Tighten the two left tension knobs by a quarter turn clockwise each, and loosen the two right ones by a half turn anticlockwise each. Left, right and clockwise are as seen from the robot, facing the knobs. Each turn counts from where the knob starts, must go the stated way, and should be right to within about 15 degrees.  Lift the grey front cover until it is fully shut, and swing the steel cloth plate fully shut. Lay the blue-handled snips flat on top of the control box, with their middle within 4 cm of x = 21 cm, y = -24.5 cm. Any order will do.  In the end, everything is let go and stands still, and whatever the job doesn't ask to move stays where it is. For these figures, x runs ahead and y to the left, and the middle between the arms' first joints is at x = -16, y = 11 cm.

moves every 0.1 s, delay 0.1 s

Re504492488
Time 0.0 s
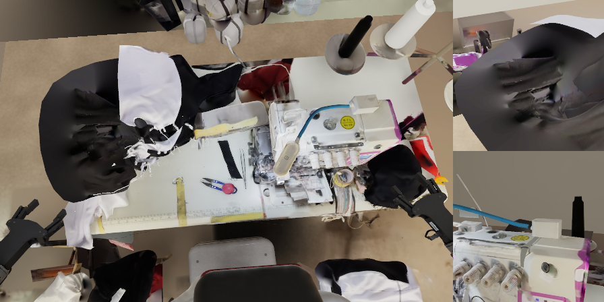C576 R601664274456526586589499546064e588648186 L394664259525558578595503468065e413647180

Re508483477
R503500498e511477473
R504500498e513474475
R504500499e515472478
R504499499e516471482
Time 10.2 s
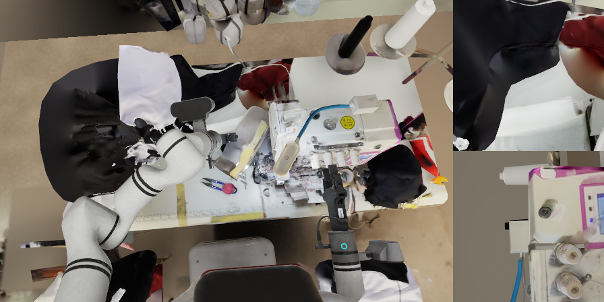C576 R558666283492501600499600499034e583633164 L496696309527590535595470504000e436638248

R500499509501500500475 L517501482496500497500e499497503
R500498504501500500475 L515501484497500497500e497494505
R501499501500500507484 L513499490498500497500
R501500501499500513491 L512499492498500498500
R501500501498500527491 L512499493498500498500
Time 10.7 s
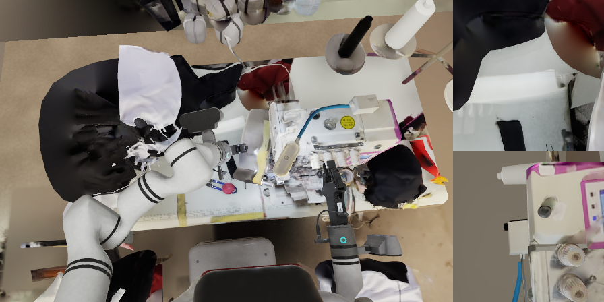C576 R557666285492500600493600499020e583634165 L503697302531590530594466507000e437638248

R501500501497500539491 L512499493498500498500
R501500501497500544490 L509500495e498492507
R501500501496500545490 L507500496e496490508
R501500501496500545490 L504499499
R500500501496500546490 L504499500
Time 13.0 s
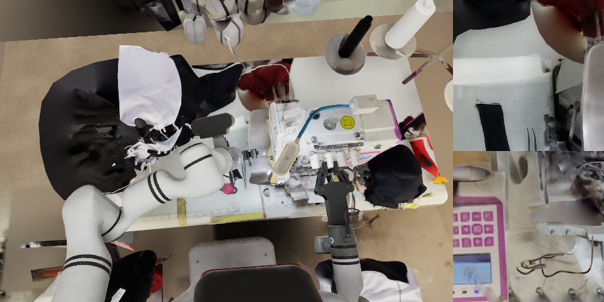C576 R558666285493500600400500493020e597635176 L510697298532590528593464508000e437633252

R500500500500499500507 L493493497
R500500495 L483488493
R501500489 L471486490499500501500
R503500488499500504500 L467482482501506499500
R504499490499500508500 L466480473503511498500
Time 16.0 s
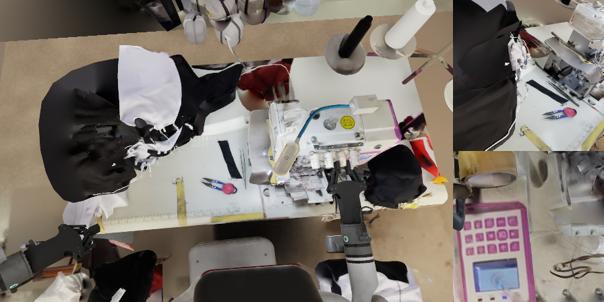C576 R565667286492501600400495492020e598631174 L423667248566560545571469437000e397618166

R501498500505500446490
R500498500505500446490
R500498500505500447490
R500498500505500448490
R500498500505500448490
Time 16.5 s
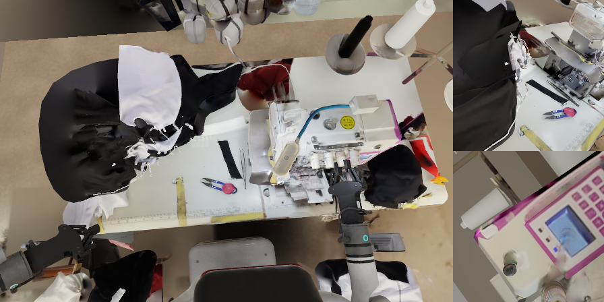C576 R566667286492501600451587496020e588632167 L423667248566560545571469437000e397618166

R499499500504500461490
R499499500502500475490
R499499500501500488490
R499499500500499497490
hold
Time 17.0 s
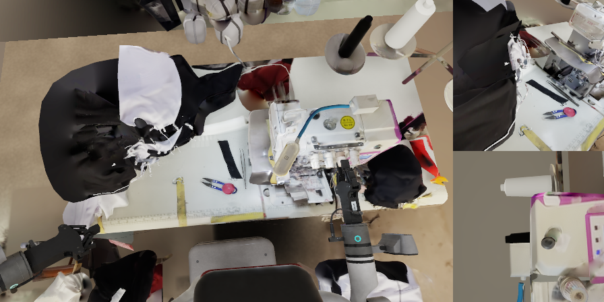C576 R566666286493500600499600500020e582633163 L423667248566560545571469437000e397618166

hold
hold
R500499500501500500521
R500500500501500500521
R504500501500500505517
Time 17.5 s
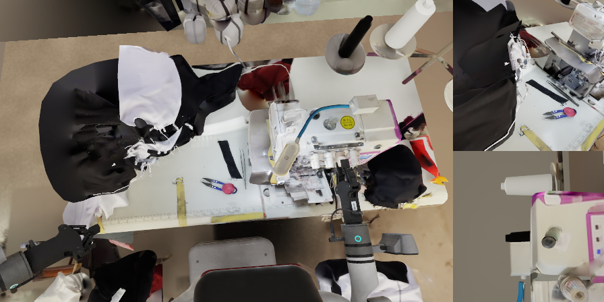C576 R566666286492500600500600500022e582633164 L423667248566560545571469437000e397618166

R508500501499500511500
R516499501498500521500
R521499501498500529500
R518500501498500523500
R512501501499500515500
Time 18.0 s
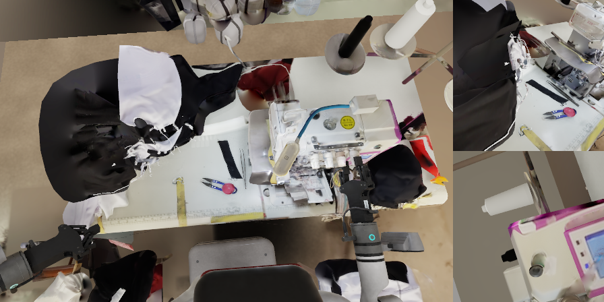C576 R572666287492500600467594497039e589631166 L423667248566561545571469437000e397618166

R506500500499500508470
R502501499500500502470
R501501499500500500480
R501501499500501500491
R501500499500501500491
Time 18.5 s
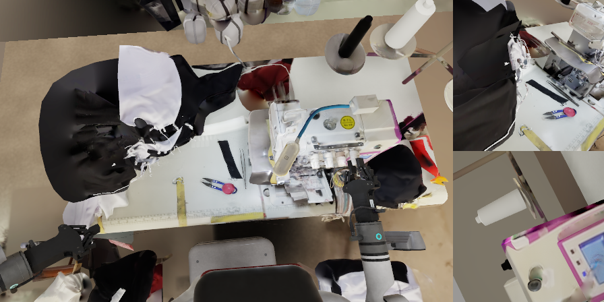C576 R574666287491500600458591497020e592630168 L423667248566561545571469437000e397618166

R501501499500501500491
R501501499501500491490
R501500499501500482490
R501500500503500465490
R501501500504501453490
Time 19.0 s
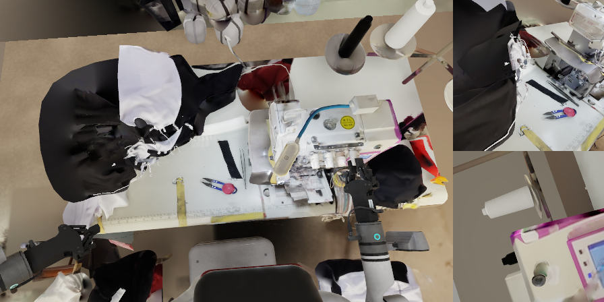C576 R573666287491500600478598498020e590631166 L423667248566561545571469437000e397618166

R501500500505501448490
R502500500505501447490
R502500500505501445490
R502500500505501446490e482505496
R502499500505501446490e483504497
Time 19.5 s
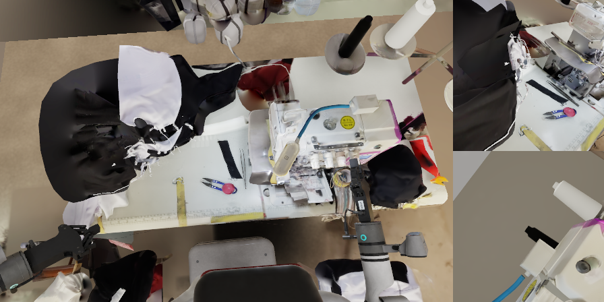C576 R573666287491500600569572506020e579634163 L423667248566561545571469437000e397618166

R502499500505500446490
R502499500505501446490
R501499500505501446490
R501499500505501446490
R501498500505500446490
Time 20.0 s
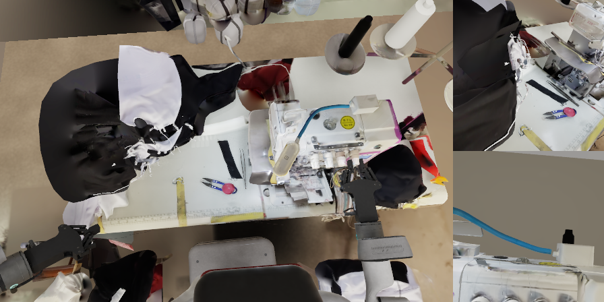C576 R574666287491501600597478508019e570636162 L423667248566561545571469437000e397618166

R501498500505500447490
R501498500505500448490
R500498500504501462490e493502501
R500498500503501475490e500500500
R500498500501500490490
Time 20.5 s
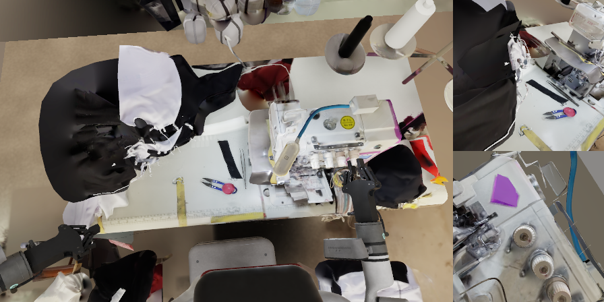C576 R574666287492501600547412504019e562639163 L423667248566561545571469437000e397618166

hold
hold
hold
hold
R500499500501500500514
R500500500501500500514
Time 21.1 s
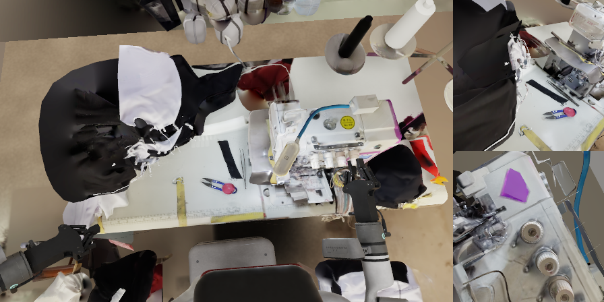C576 R574666287492501600542409504020e563638163 L423667248566561545571469437000e397618166

R501501495500500501511
R502503489499500502500e507492494
R503503478499500505500e507485488
R503505471498500507500
R503511464492500513468
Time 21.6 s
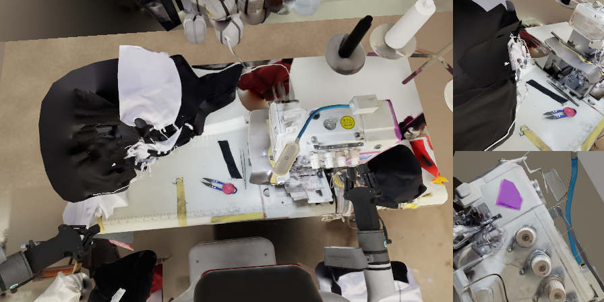C576 R574665281492499600547412503031e565634160 L423667248566561545571469437000e397618166

R502516461487499518468
R501523460482499522480
R499528461478498525500
R495541466475497528500
R492551471474497529500
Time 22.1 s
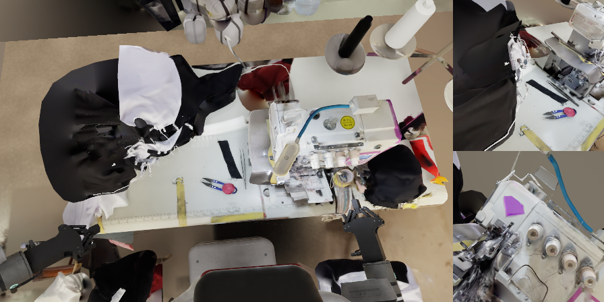C576 R573675263485522596577441525000e572619153 L423667248566561545571469437000e397618166

R488558480475496527500
R486560487477496526500
R486553495483497520500
R487544501488498514500
R487533508493499508500
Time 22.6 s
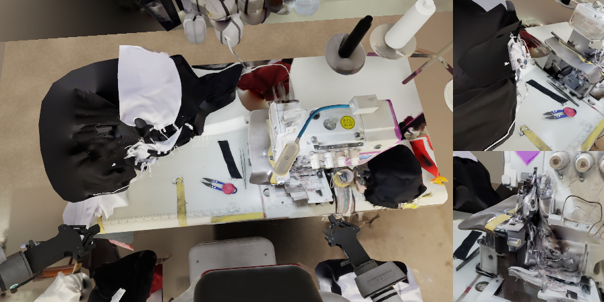C576 R567700255467544583591491541000e592618160 L423667248566561545571469437000e397618166

R487527514497499502500
R487517521
R488510525
R491496525
R494487521
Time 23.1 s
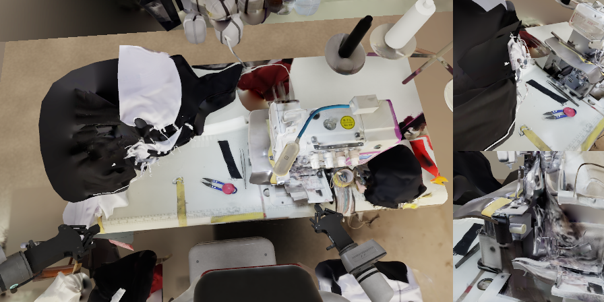C576 R561710264462547580590500543000e595628168 L423667248566561545571469437000e397618166

R497480518
R499475517
R499474523
R498479525
R498488527
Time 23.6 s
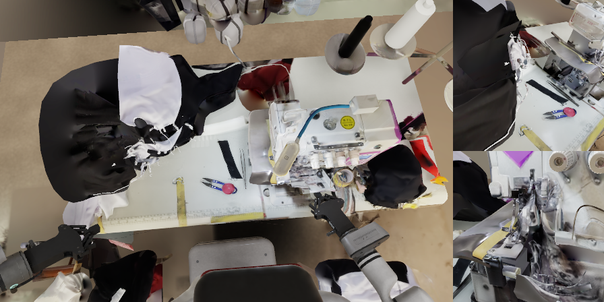C576 R559701274463547580591500542000e600626171 L423667248566561545571469437000e397618166

R498496526
R499500521
R500501516
R501502510
R502502507
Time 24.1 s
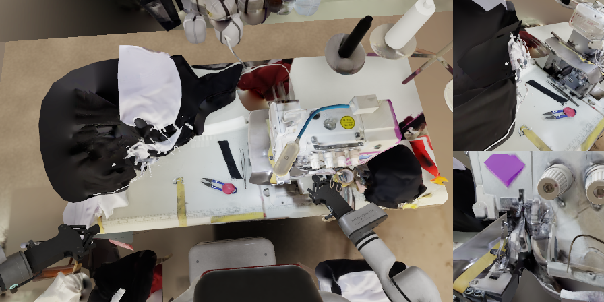C576 R558698283462547580590500543000e603628177 L423667248566561545571469437000e397618166

R502502506
R502502506
R502503506
R502503506
R502502504
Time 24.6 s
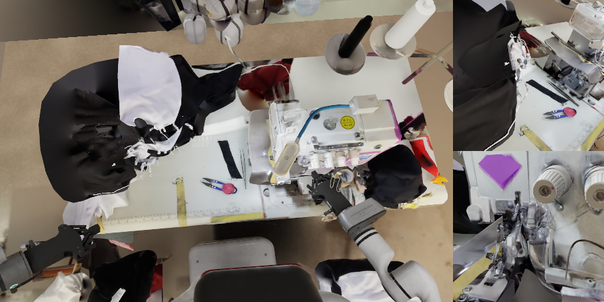C576 R557699286462547580590500543000e604629179 L423667248566561545571469437000e397618166

R503502502
R503502502
R502502502
R502502503
R503502503
R503502502
R503501502
R503501503
R503501503
R503501502
R503501502
R503501503
R504501498
R504500492
R506499480
R506499471
R503501471498499500500
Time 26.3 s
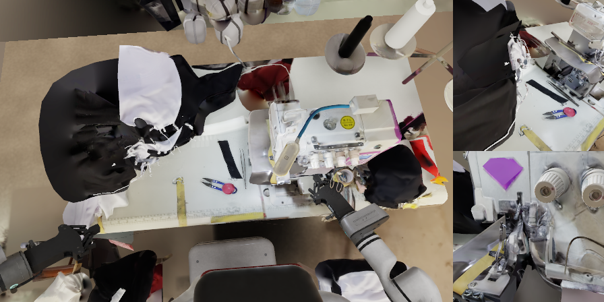C576 R558698281462546580590500543000e603627176 L423667248566561545571469437000e397618166

R498502475497498500500
R486504479494494500500
R476506480490490500500
R465508484487486500500
R458510486484483500500
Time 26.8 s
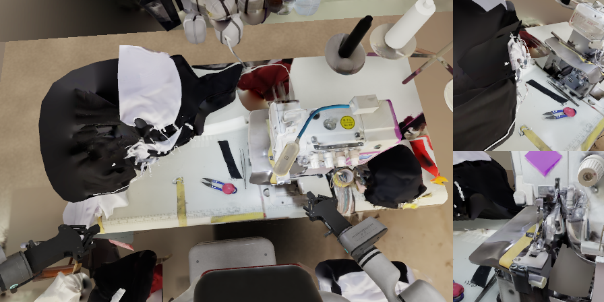C576 R551699270453554570586507551000e608620178 L423667248566561545571469437000e397618166

R451510486483481499500
R450510485483480498500
R449508480483479496540
R450506477484479494540
R451504472486479492535
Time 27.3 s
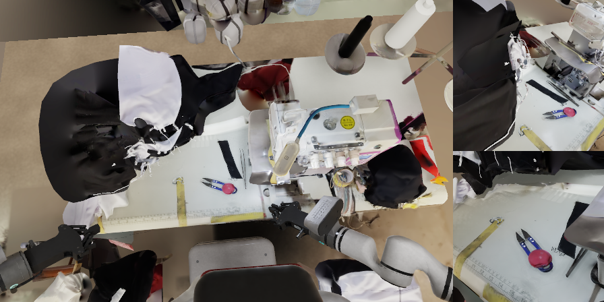C576 R525703259437571531566527571017e617618216 L423667248566561545571469437000e397618166

R452503468487480491515
R459500472489482488500
R466499478492484487500
R475498490495485485500
R481498499497487483500
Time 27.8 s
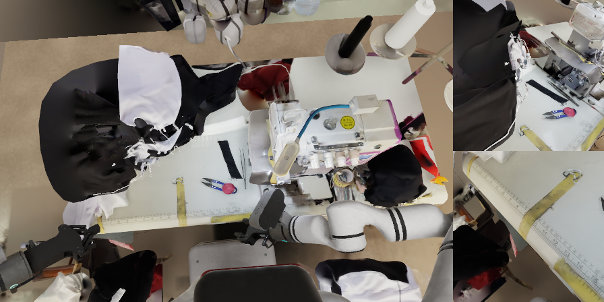C576 R505704246448586497548532581042e597617256 L423667248566561545571469437000e397618166

R488496513502488480500e430479540
R494496519504489477500e428477529
R500495525506490475500
R503493530507490475500
R504493527506492479500
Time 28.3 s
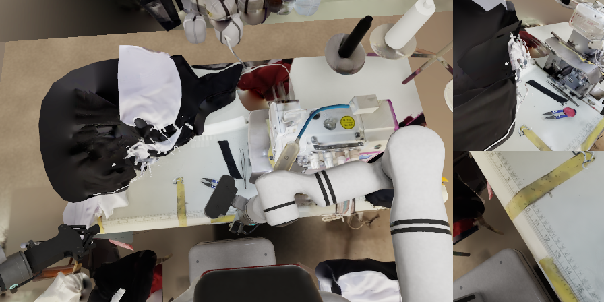C576 R502703255486599494541511591042e563606273 L423667248566561545571469437000e397618166

R503494522505494482500
R502497514504496487500
R500498508502497492500
R501499503501498496500
R501499502
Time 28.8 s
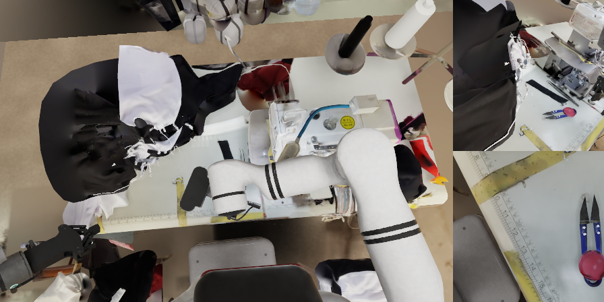C576 R503701263509600501534496594042e544601272 L423667248566561545571469437000e397618166

R501500500
hold
hold
R501500502
hold
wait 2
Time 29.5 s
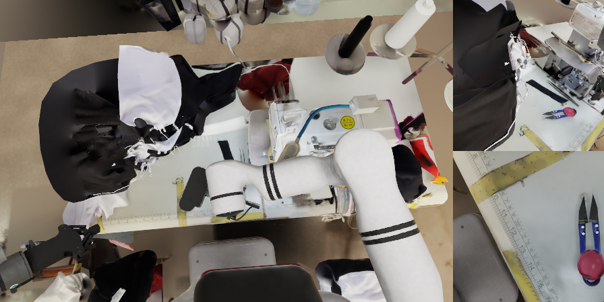C576 R503700264510600501534496594042e543601272 L423667248566561545571469437000e397618166

R497501503500500501500
R494502507500500502500
R486505514500499504500
R479507520500498506500
R473511525500498508500
R470514527500498509500
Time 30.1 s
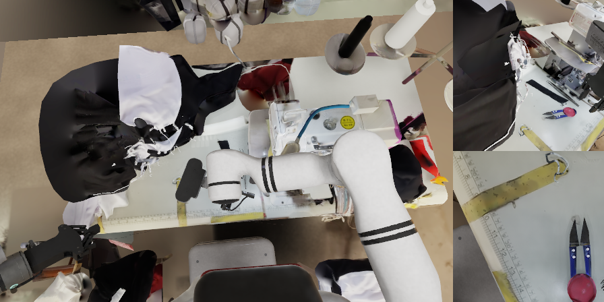C576 R497703271504600502531497595042e543603271 L423667248566561545571469437000e397618166

R476517520499499507500
R484520513499500505500
R492523504
R497524500
R499519497
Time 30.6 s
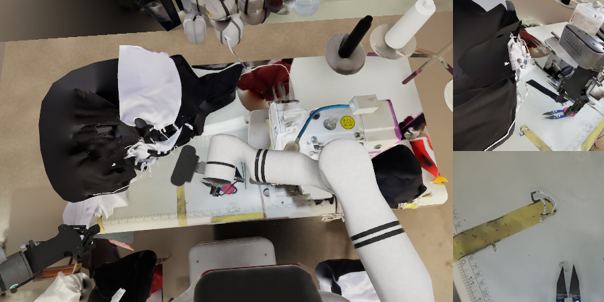C576 R489712279495600502529500596042e541610270 L423667248566561545571469437000e397618166

R499513498
R499509499
R500509500
R500505500500500500468
R500502500500500500468
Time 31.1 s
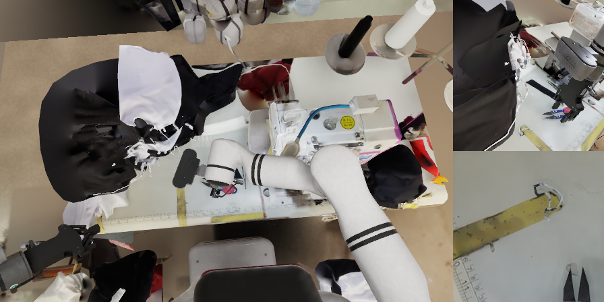C576 R489718279495600502529500596037e540614268 L423667248566561545571469437000e397618166

R499500500500500500478
R499500500500500500485
R500500500500500500486
R500500500500500500486
R500496500
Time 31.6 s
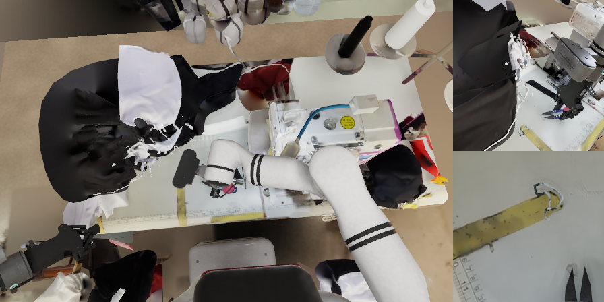C576 R489718279495600502529500596025e540614268 L423667248566561545571469437000e397618166

R500493500
R500484500
R499478500
R499480502
R500486502
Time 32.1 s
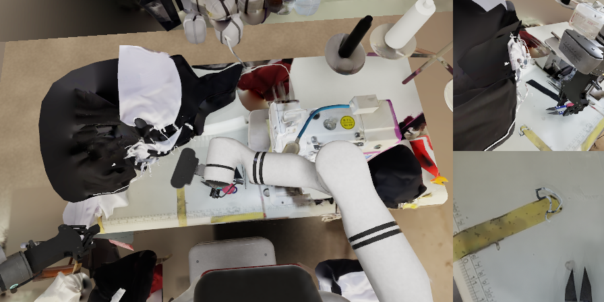C576 R489712278496600502529500596025e541611269 L423667248566561545571469437000e397618166

R500493501
R499497500
hold
hold
R500495499
R500490498
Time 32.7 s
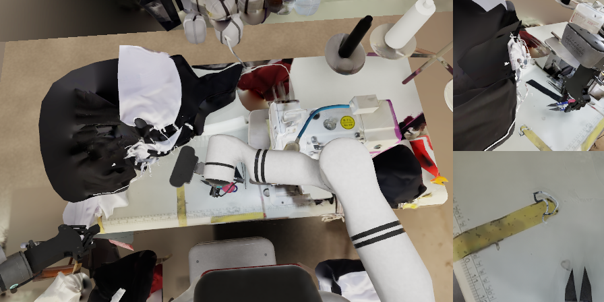C576 R489709278496600502529499596025e541608270 L423667248566561545571469437000e397618166

R503481493
R506473488
R510461483501501501490
R513452479
R518447477
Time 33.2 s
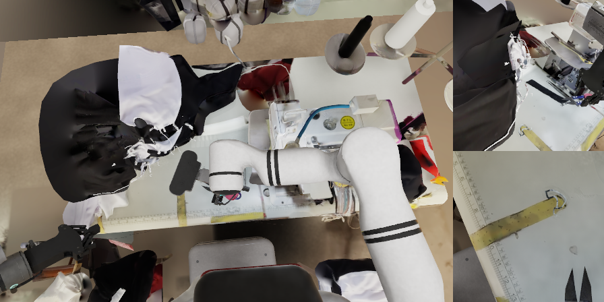C576 R492696271495600502530500595025e547600272 L423667248566561545571469437000e397618166

R522446477502499501490
R530455483502499502490
R536465488502498502490
R548477495503498502490
R553484498503497503490
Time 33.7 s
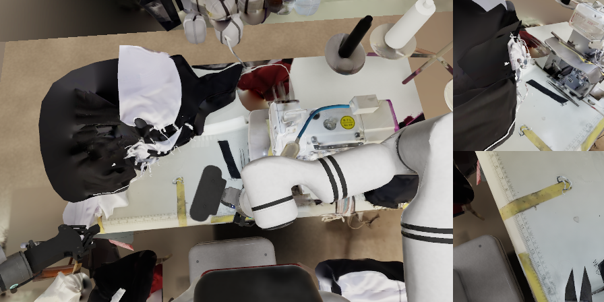C576 R506674260492600504527499596025e563585272 L423667248566561545571469437000e397618166

R562491505502497502490
R566494508502496503490
R565490509499498500490
R561485509496499498490
R549476511493500496490
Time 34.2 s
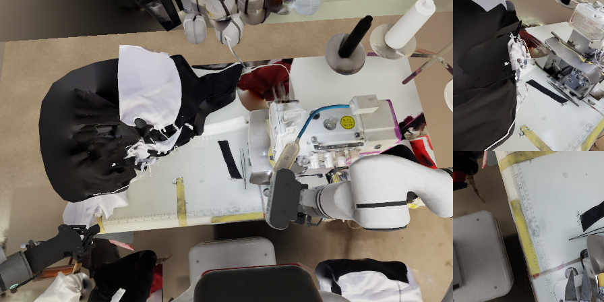C576 R536669262489599503516498599025e595579260 L423667248566561545571469437000e397618166

R543472510491501493490
R535471516493499495490
R535473521494497495490
R535478527497497497490
R533483531499496499490
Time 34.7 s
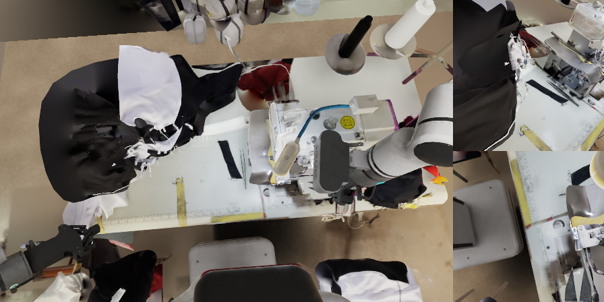C576 R555657269497600492512508599025e603573251 L423667248566561545571469437000e397618166

R532488533501496500490
R532491536502496500490
R531493537503495501490
R530495537504495502490
R529497535504496502490
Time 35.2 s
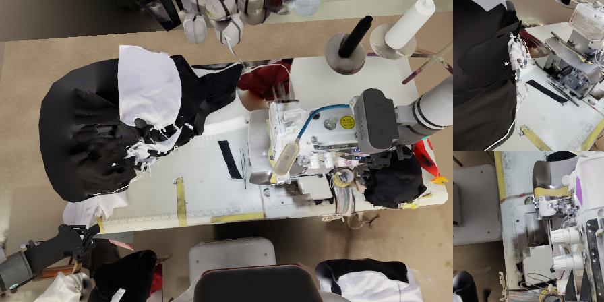C576 R572650288498600495499505600025e604574251 L423667248566561545571469437000e397618166

R528498534503496502490
R522500527502496501490
R517503521502498501490
R508508513
R504512507
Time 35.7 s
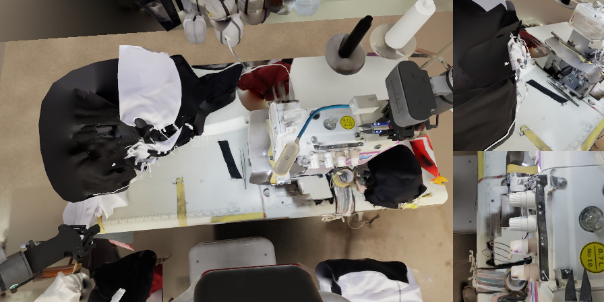C576 R583649303495600500492500600025e603577253 L423667248566561545571469437000e397618166

R501513502
R502512502
R501510501
R500508500
R501505500
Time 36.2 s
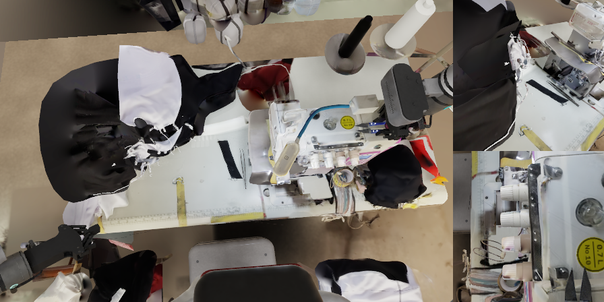C576 R584654304494600500493500600025e603579254 L423667248566561545571469437000e397618166

R501502500
hold
hold
R501501500500499500514
R501501500500499500511
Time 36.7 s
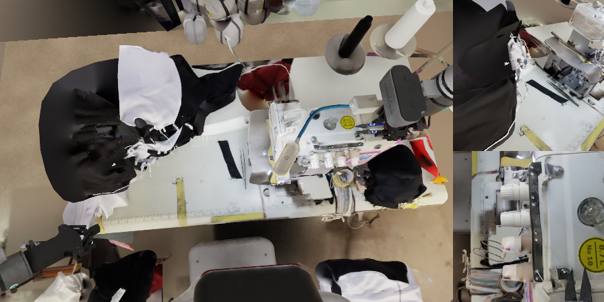C576 R584655304495600500492500600026e603580254 L423667248566561545571469437000e397618166

R501501500500500500508
hold
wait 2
R500495500
R500491500
R501480499
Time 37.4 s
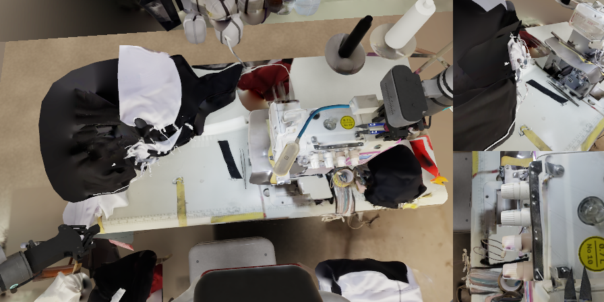C576 R584655304495600500492500600035e603579254 L423667248566561545571469437000e397618166

R502472498
R510464496
R518461493
R522466493
R521472493
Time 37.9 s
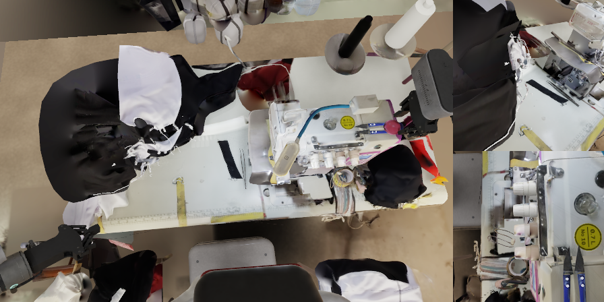C576 R589642302495600499492501600035e602574253 L423667248566561545571469437000e397618166

R515481495
R510487496
R504494498
R502497499
hold
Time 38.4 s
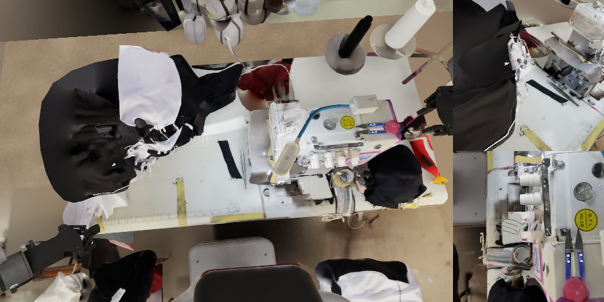C576 R596633300494600500492500600035e601570251 L423667248566561545571469437000e397618166

hold
hold
hold
hold
hold
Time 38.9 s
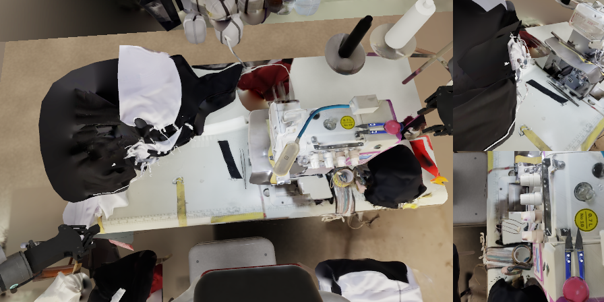C576 R596633300494600500492500600035e601570251 L423667248566561545571469437000e397618166

hold
hold
hold
hold
hold
